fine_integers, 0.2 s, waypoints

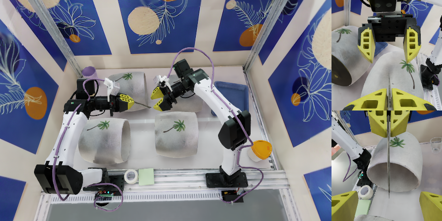R 282 34 315, -32 89 -32, 93 22 -30, 63. L 269 127 342, 16 -96 -23, -92 -23 31, 3. Camera -153 -22 988, 50 1 -86, -2 -100 -2
28209,3409,31528,-13642,-13829,-6095,6349,26925,12724,34249,16420,-9922,9896,324

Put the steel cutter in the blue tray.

28216,3414,31507,-13634,-13841,-6099,6411,26928,12728,34259,16418,-9926,9904,0
